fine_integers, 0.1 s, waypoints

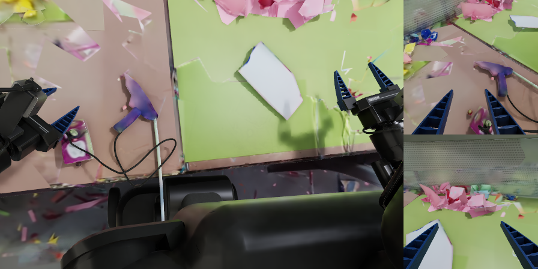R 338 -319 173, 93 25 -26, 26 -97 0, 101. L 256 347 134, 62 -53 -58, -65 -76 1, 53. Camera 135 204 721, 9 -23 -97, -3 -97 23
33842,-31871,17333,-23595,-3131,-17991,10100,25609,34708,13427,23806,-8733,12293,5270

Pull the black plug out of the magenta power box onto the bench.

33842,-31871,17333,-23595,-3131,-17991,10100,23886,35474,12722,23447,-9087,12177,5193
